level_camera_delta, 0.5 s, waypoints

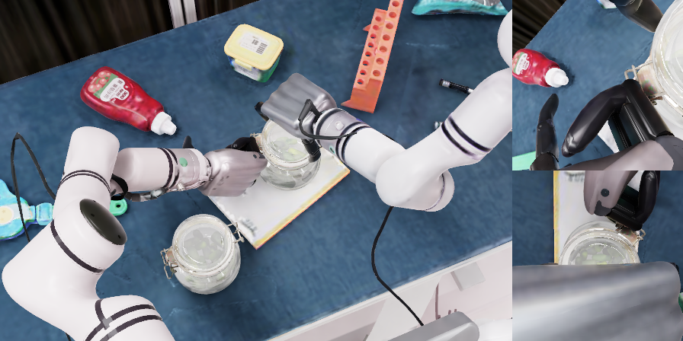R 55 922 492, -10 99 -9, -70 -1 72, 88, tips -18 77 136, -29 150 144, -26 81 86, -41 79 74, -58 83 60. L -60 977 493, -28 72 63, 87 47 -14, 103, tips 6 68 145, 15 157 148, 22 81 90, 34 79 73, 52 87 62. Camera 1030, 0 90 43, 100 0 0

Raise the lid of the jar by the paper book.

R500500500500500499490t500500500i500500500 L497480508500502500500
